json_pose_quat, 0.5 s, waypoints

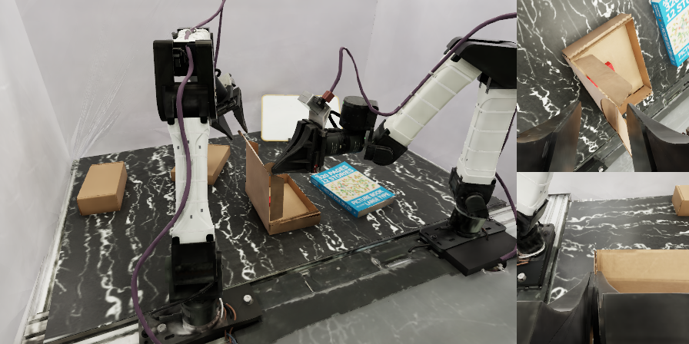R 170 94 187, 2 100 5, 100 -2 -5, 0. L 391 110 181, 3 -54 -84, -38 -78 49, 40. Camera -352 336 506, 80 -31 -51, -36 -93 0
{"right": {"position": [0.170, 0.094, 0.187], "rotation": [0.519, -0.505, -0.468, -0.506], "gripper": 0.000}, "left": {"position": [0.391, 0.110, 0.181], "rotation": [0.275, 0.942, -0.181, 0.070], "gripper": 0.040}}

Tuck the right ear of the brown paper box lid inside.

{"right": {"rotation": [0.519, -0.505, -0.469, -0.505]}, "left": {"position": [0.394, 0.105, 0.181], "rotation": [0.278, 0.940, -0.179, 0.080]}}
